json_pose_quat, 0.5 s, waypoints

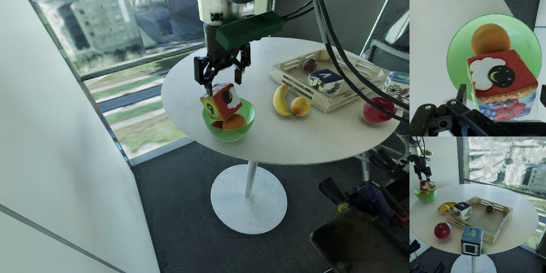R 541 317 155, -2 -1 -100, -9 100 -1, 88. Camera 143 538 444, 66 -25 -71, -43 -90 -8
{"arm": {"position": [0.541, 0.317, 0.155], "rotation": [0.011, 0.046, -0.999, 0.006], "gripper": 0.088}}

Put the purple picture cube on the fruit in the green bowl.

{"arm": {"position": [0.541, 0.318, 0.226], "rotation": [0.010, 0.046, -0.999, 0.003]}}
